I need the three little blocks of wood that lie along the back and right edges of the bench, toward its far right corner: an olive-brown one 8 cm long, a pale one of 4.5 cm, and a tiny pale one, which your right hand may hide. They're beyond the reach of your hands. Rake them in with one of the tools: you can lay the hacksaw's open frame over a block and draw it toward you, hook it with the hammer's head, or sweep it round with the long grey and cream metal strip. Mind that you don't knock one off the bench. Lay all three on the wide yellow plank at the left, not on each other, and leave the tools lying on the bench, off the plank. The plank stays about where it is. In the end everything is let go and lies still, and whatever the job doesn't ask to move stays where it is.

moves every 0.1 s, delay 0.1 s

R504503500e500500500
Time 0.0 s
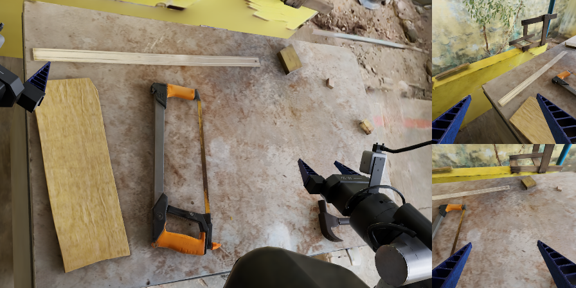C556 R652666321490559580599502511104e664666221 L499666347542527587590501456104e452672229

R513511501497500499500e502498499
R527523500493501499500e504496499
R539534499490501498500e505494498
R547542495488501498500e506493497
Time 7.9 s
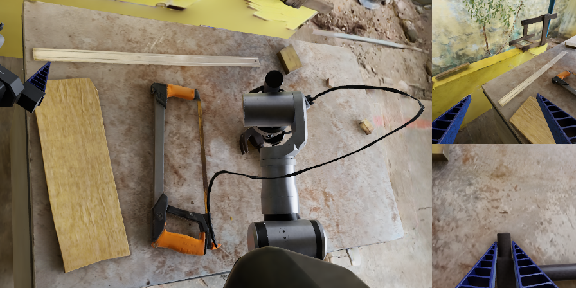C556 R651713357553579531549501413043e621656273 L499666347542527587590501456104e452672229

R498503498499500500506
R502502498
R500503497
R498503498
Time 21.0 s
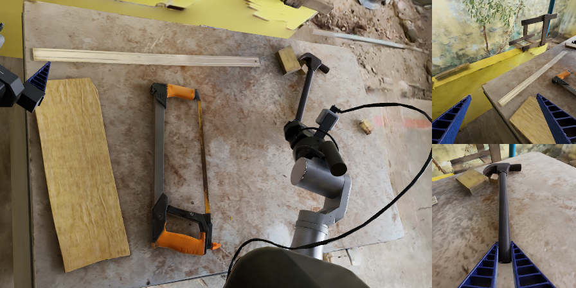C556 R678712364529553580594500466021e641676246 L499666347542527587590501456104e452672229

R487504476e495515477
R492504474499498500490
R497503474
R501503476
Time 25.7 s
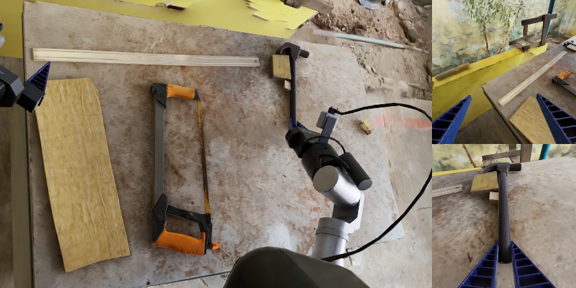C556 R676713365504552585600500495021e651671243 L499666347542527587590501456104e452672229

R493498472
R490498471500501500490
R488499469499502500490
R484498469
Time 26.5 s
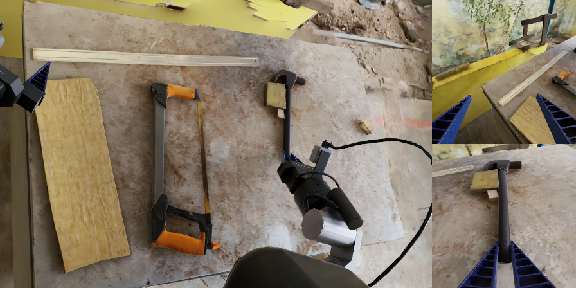C556 R667713340508554584600500490021e648681219 L499666347542527587590501456104e452672229

R485498470500502500490
R492498481
R498498492500502501490
R512499505500504501490
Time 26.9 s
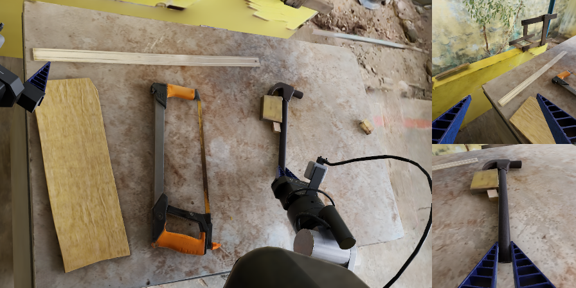C556 R664713331510555583599499488021e645683212 L499666347542527587590501456104e452672229

R524498513501505500490
R533499514501507500490
R536499512500508500490
R536498511500509500490
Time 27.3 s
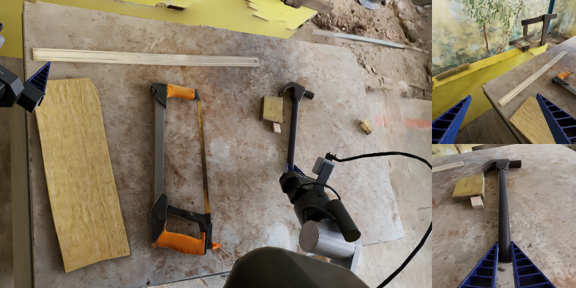C556 R674713336517555582598500480021e647682217 L499666347542527587590501456104e452672229

R536498510500509500490
R535498511501509500490
R536498511501509500490
R533498510501508500490
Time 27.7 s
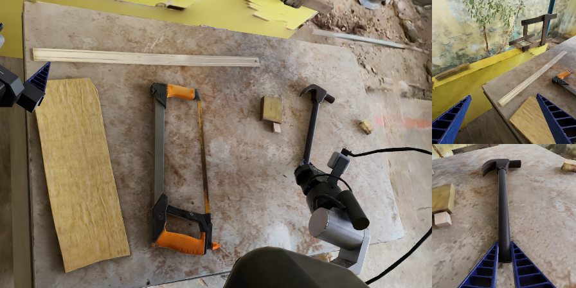C556 R688713340527555579595499468021e648680224 L499666347542527587590501456104e452672229

R528499508501507501490
R522498507501505501490
R513498504500503500490
R511498503500503500490
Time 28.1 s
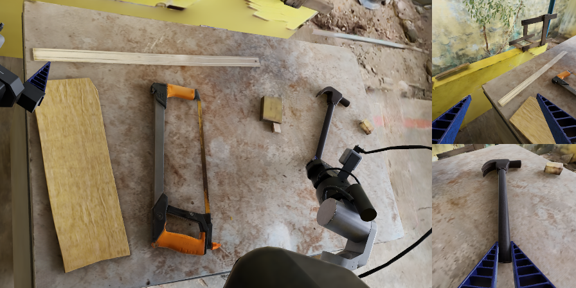C556 R697713343532555577592500462021e650678230 L499666347542527587590501456104e452672229

R511498504501503500490
R512498504501503500490
R510498503
R508498503501502500490
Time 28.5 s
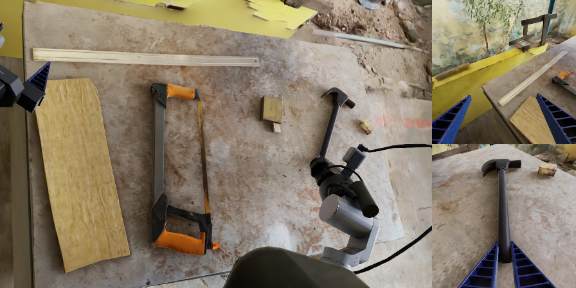C556 R701713344534555576591500459021e650677232 L499666347542527587590501456104e452672229

R507498502e497500506
R506498502501502500490
R505498503
R505498503501502501490
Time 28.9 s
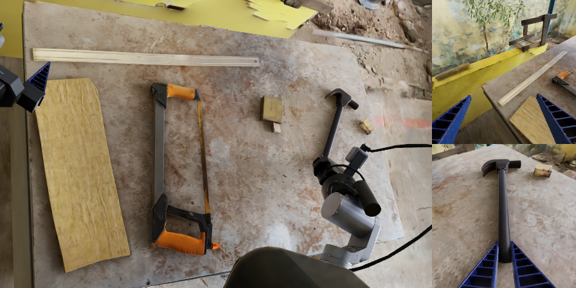C556 R703713344536555575590499457021e649677234 L499666347542527587590501456104e452672229

R504498503
R503498501
R502498501
R502498501
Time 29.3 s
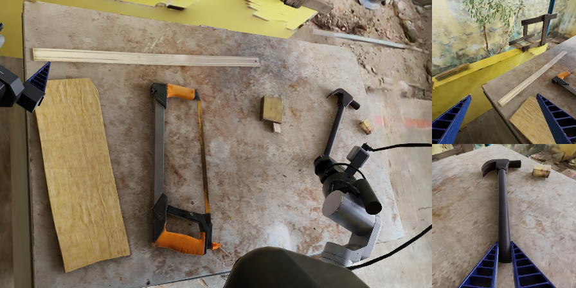C556 R704713345537555575590500456021e649676235 L499666347542527587590501456104e452672229

R502498501
R501498500
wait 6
R505499500500506500490
R511499499500512500490
R513499499500513500490
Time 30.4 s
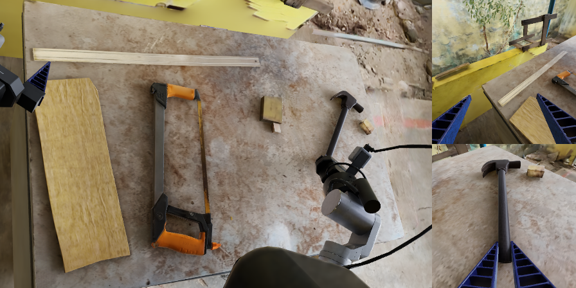C556 R707713344543555572585500448021e648677236 L499666347542527587590501456104e452672229

R512500498500513500490
R503501493499509500490
R493502490499505500490
R484502483
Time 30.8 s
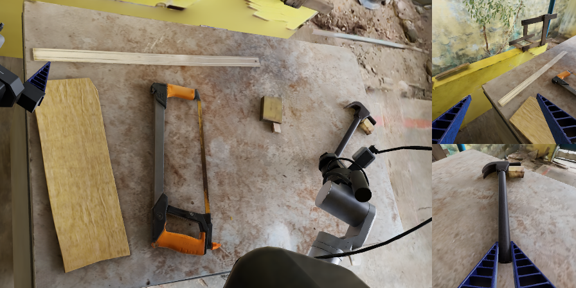C556 R709712342553555565578500437021e643679238 L499666347542527587590501456104e452672229

R480502476500502500490
R478502473500503500490
R477501474499503500490
R477500475499502500490
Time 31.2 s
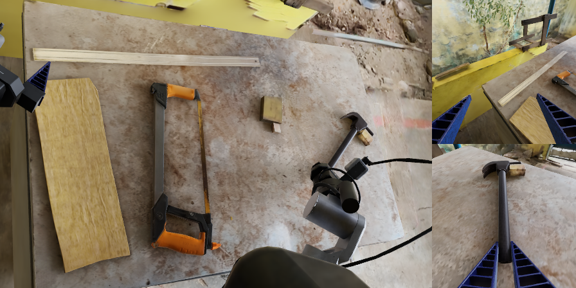C556 R701712331556555562575500433021e637684230 L499666347542527587590501456104e452672229

R476501475500502501490e492509474
R476502475500502500490e494507472
R476501474499501499490
R475501475499502500490
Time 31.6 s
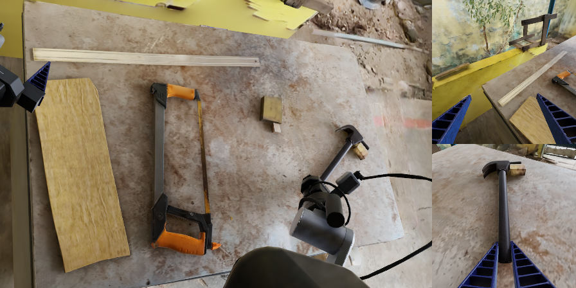C556 R692712321558555560572500431021e633688220 L499666347542527587590501456104e452672229

R476501475
R476501475500502500490e499501472
R476502474500503500490e503498471
R480502479
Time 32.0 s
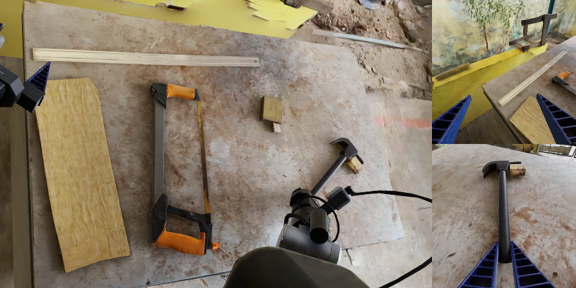C556 R684712310560555558569500428021e629689211 L499666347542527587590501456104e452672229

R483501485
R487501500e507498497
R488502513499499500490e515496508
R488502520499497500490
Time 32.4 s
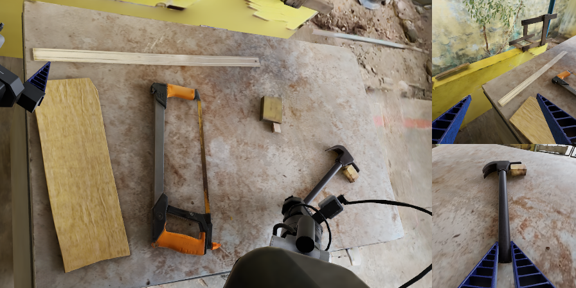C556 R679712309560555558569500428021e630689208 L499666347542527587590501456104e452672229

R488502520499496500490
R492502513
R496502505499499500526
R498502501499500500526e507498500
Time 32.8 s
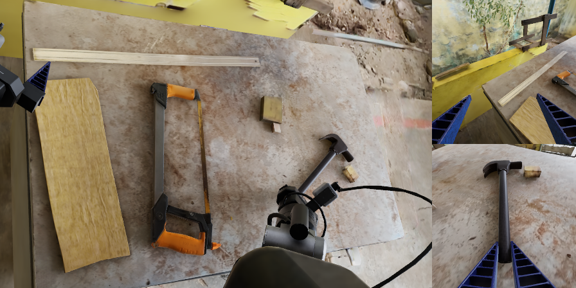C556 R676712314558555559571500430024e633688212 L499666347542527587590501456104e452672229

R499502500500500500521e507498499
R498503500
R498504499
R498504498
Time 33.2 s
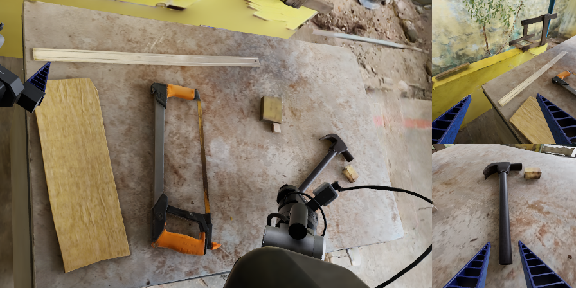C556 R676712315559555560571501430045e634688212 L499666347542527587590501456104e452672229

R499504498
R499497499
R500489500
R500479502
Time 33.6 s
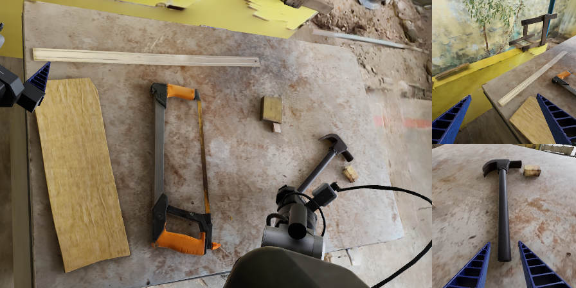C556 R675711314558556559571500430045e635688212 L499666347542527587590501456104e452672229

R502474501
R501482502e510496505
R501492502e507497502
hold
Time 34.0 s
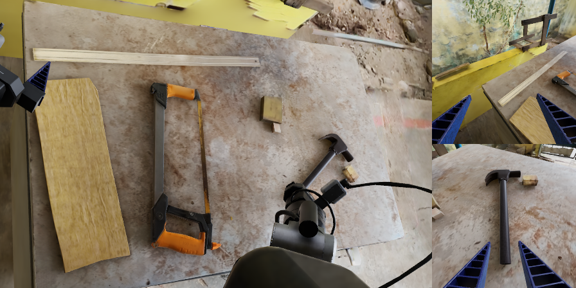C556 R676705314559555559571500430045e637687214 L499666347542527587590501456104e452672229

hold
hold
R510497504499499501500
R520495508498499502500
R532492510497500501500
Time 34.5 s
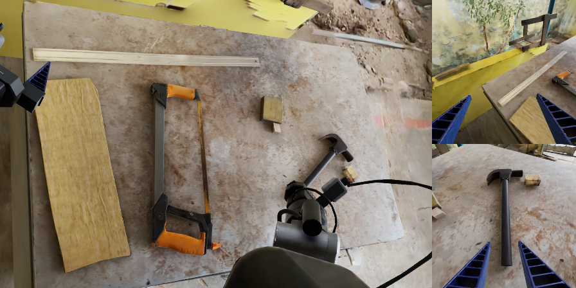C556 R679704316557557559572500431045e640685216 L499666347542527587590501456104e452672229

R532494511497500502500
R534495511498500502500
R533496511498499502500
R534497511497500502500
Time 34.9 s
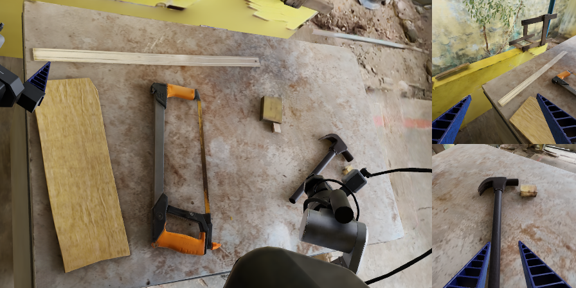C556 R691703321553562558574500432045e648681223 L499666347542527587590501456104e452672229

R534497511497500502500
R533499512498500503500
R534500511498500503500
R533502511497500502500
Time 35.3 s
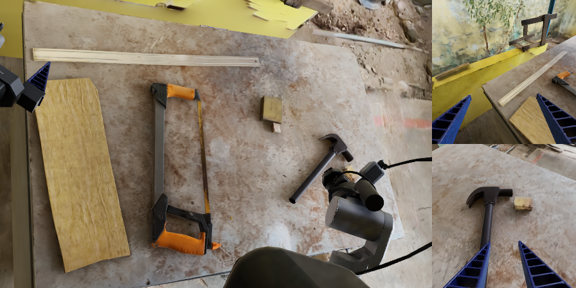C556 R703703326550566556574500433045e654675229 L499666347542527587590501456104e452672229

R533502511497500502500
R520502506
R519501505499500502500
R519503507
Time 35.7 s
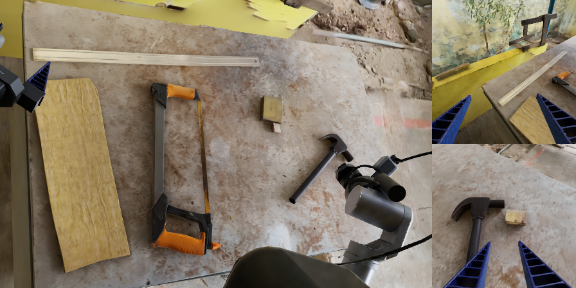C556 R712704330548569554575500434045e658669235 L499666347542527587590501456104e452672229

R522502506499500501500
R511503503
R510501503499500501500
R510502504
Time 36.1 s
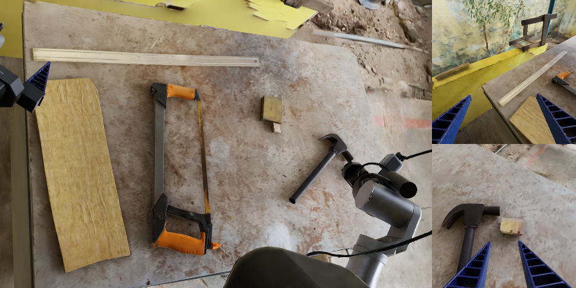C556 R718705332546571554576500435045e659665238 L499666347542527587590501456104e452672229

R511501503499500501500
R508502502
R507500502
R505501502
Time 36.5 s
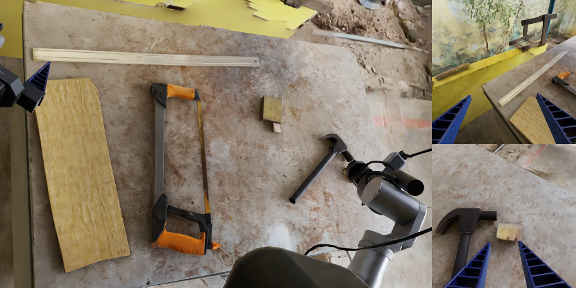C556 R721706333546572553576500435045e660663241 L499666347542527587590501456104e452672229

R505501502
R506501502499500500500
R506501502
R504500501
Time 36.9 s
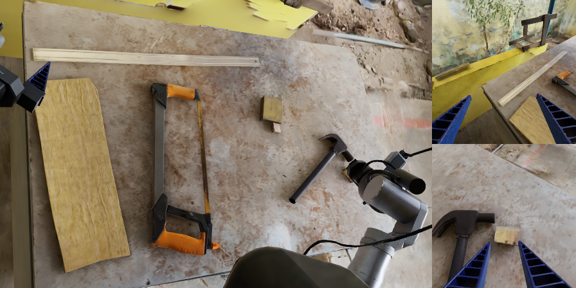C556 R723706334545572552576500435045e661662242 L499666347542527587590501456104e452672229

hold
hold
hold
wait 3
R502502501500502501523
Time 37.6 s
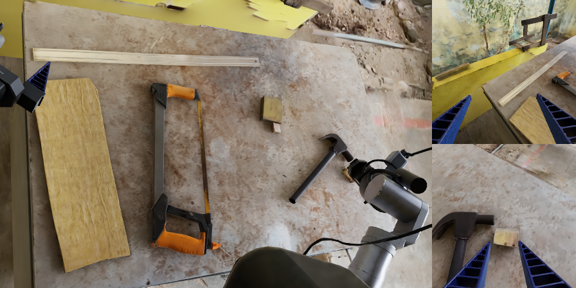C556 R724706334545572553576500435045e660661243 L499666347542527587590501456104e452672229

R503504501500504501523
R502504503500505500513
R500505504500505500500
R501509505500503500500
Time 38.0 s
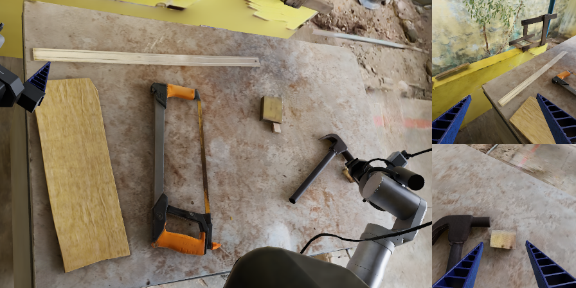C556 R725708334549572549571500430067e660660245 L499666347542527587590501456104e452672229

R503513506
R502517505
R501517504
R500511503500500501460
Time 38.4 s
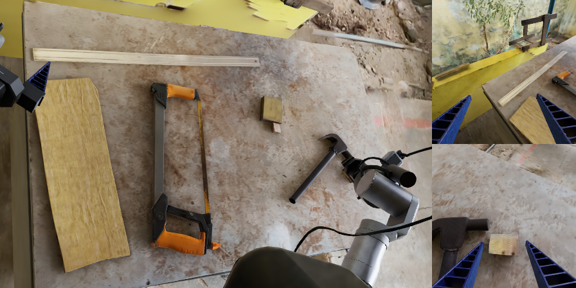C556 R727713336549572549571500429067e659660248 L499666347542527587590501456104e452672229

R499504502500500501460
R498499502500500500460
R498499501500500500460
R498500501500500500460
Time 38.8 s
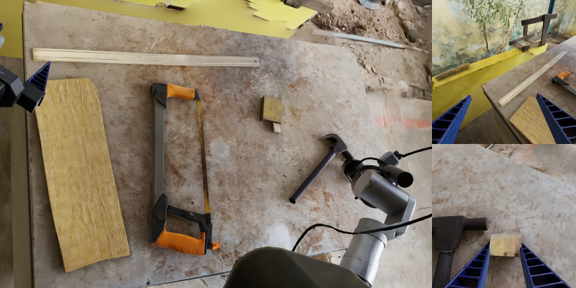C556 R727714336549572549570500429044e658659249 L499666347542527587590501456104e452672229

R499501500500500500460
R499487500
R500473500
R502456502
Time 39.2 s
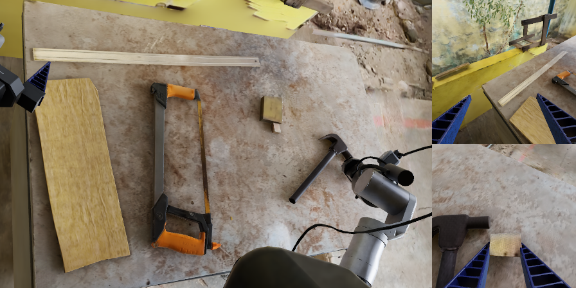C556 R726710336549573548571499429044e659658249 L499666347542527587590501456104e452672229

R502449502
R502466503
R502487502
hold
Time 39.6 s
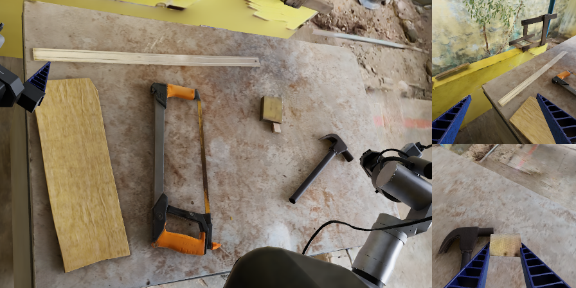C556 R727697336549572549570500429044e661655249 L499666347542527587590501456104e452672229

hold
R494500504500499500490e499501501
R479500516500495500490e496503504
R455500533500489499490e491505508
R430500547500483498490e486508511
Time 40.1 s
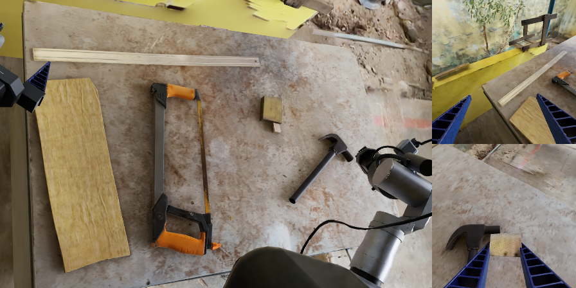C556 R718698342546572552575499434044e659657251 L499666347542527587590501456104e452672229

R405501555501478498490e481510514
R382501556501473498490e478511516
R360501551501469499490e474510517
R341500540501467499490e471509518
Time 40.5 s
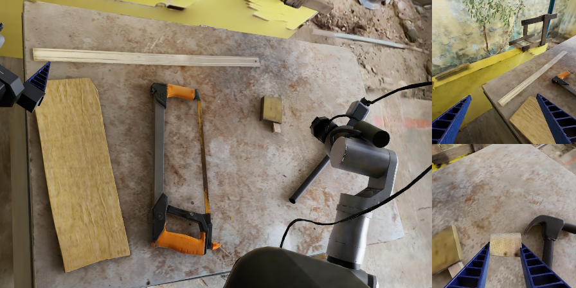C556 R672699363526571565594498465044e650660256 L499666347542527587590501456104e452672229

R328501523501464499490e469509517
R394500508501478499490e481505510
R394500494500478500490e481505509
R361501478500470500490e475505511
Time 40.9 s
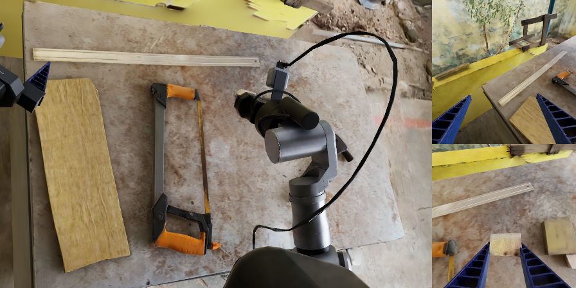C556 R621700367501571570600497501044e640663261 L499666347542527587590501456104e452672229

R388499482501476501490e479504508
R404500469500478500490e482503506
R384502449499472500490e477503508
R361501429499465501490e470505508
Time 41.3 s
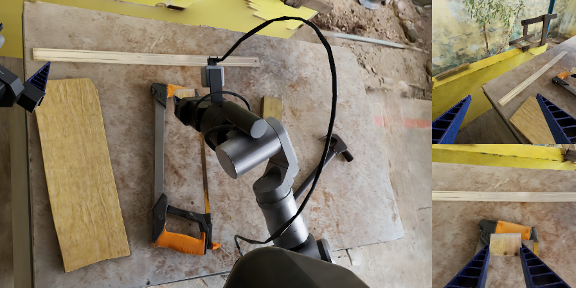C556 R569701352472571564591499541044e632665264 L499666347542527587590501456104e452672229

R394502428499471500490e476503506
R420502433499476500490e481502504
R445501447500482500490e486501503
R469500468500490500490e492500502
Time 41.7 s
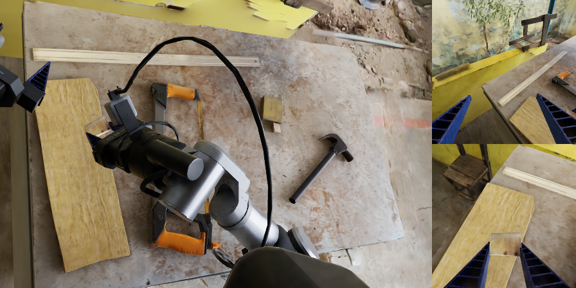C556 R534702326452572550572500570044e624666266 L499666347542527587590501456104e452672229

R487499487500496500490e496500501
R497499497
hold
hold
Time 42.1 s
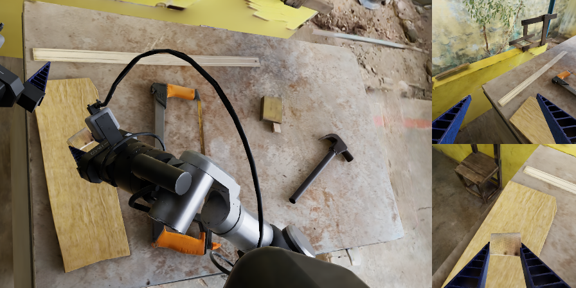C556 R531702323450572548569500572044e622667266 L499666347542527587590501456104e452672229

hold
R499509499
R500520500
R501523499
R501519500
R500510500500500500522e503497502
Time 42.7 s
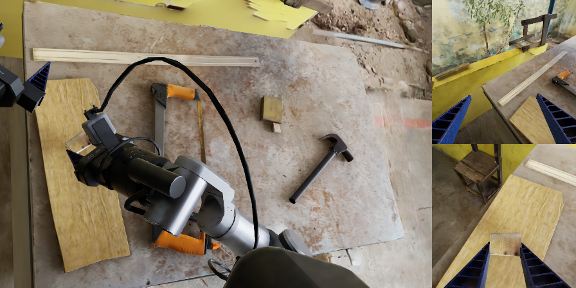C556 R531709323450572548569500572044e623668265 L499666347542527587590501456104e452672229

R500504500500500500522e503495504
R502501501500500499519
hold
hold
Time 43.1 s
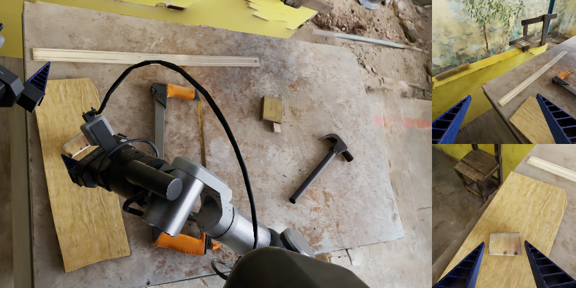C556 R531710322450572548569500572064e623668265 L499666347542527587590501456104e452672229

hold
hold
R501490500500500500481
R500480500500500500481
R499467501501500500489
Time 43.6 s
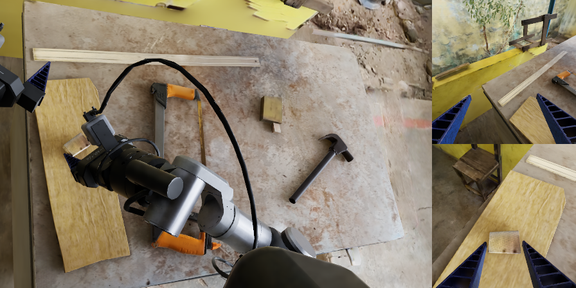C556 R531707322450573547569500572047e623666266 L499666347542527587590501456104e452672229

R499462501
R498474501e501485511
R498489501e502492505
hold
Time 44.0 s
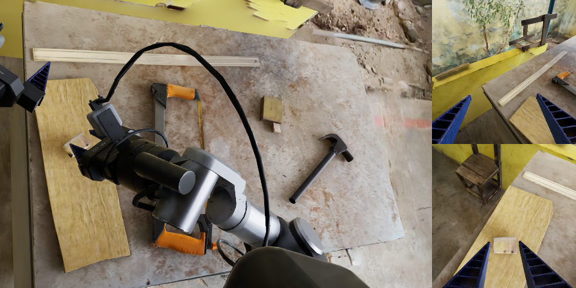C556 R531698323451573548569500572046e623662270 L499666347542527587590501456104e452672229

hold
hold
R503499504500501500500e501501499
R517500518500503499500e506501498
R538502536500507498500e512501496
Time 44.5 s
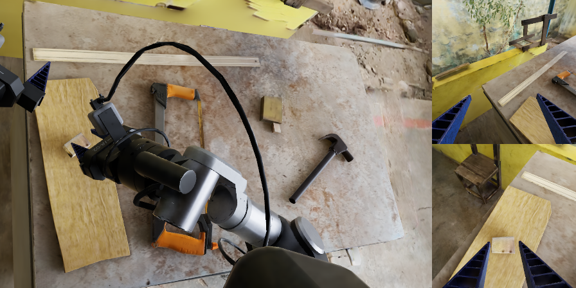C556 R533697325452573549570499572046e625661270 L499666347542527587590501456104e452672229

R561504552499511497500e518500495
R580505558499513497500e522500493
R598506560498515497500e525500491
R613509553497516497500e527499489
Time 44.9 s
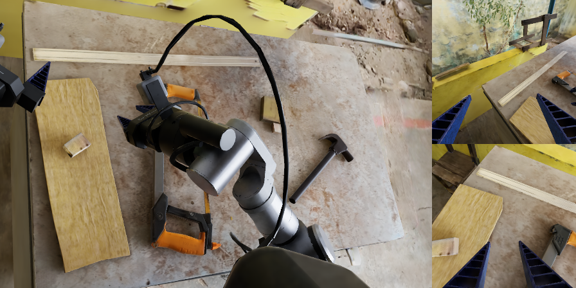C556 R564699348464575555580495560046e632661267 L499666347542527587590501456104e452672229

R624510543496516498500e529498487
R630512530496515499500e529497486
R629511517496515501500e528497485
R622511504497514502500e526496484
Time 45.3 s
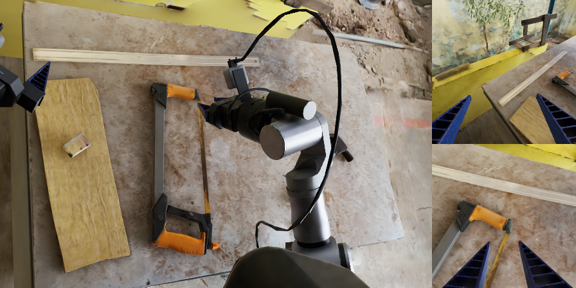C556 R614702362476579557590495544046e643660262 L499666347542527587590501456104e452672229

R610510494498513503500e524496484
R595509487498511503500e521496485
R576507485499508502500e517495488
R555505486500506502500e513497490
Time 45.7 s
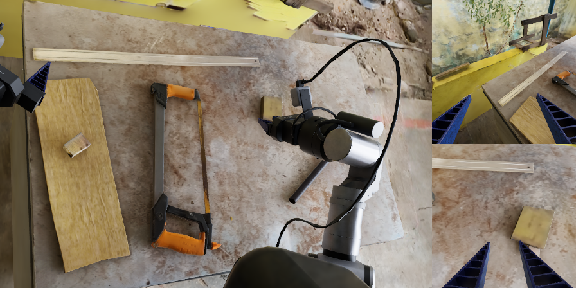C556 R653705358482579558595498531046e652658257 L499666347542527587590501456104e452672229

R532504490500504502500e507499493
R513503496e503500497
R503502499
R502501499
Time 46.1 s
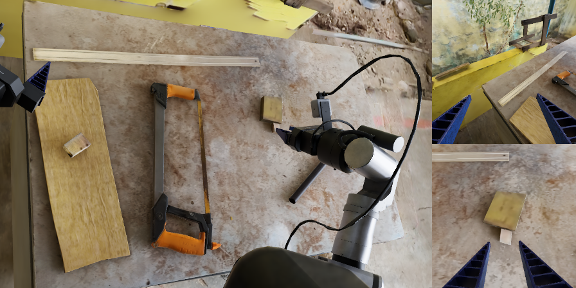C556 R661706356483579559596500528046e654657255 L499666347542527587590501456104e452672229

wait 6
R500505503498504499500
R499511506496508499500
R494514508495508499500
R495515508496508499500
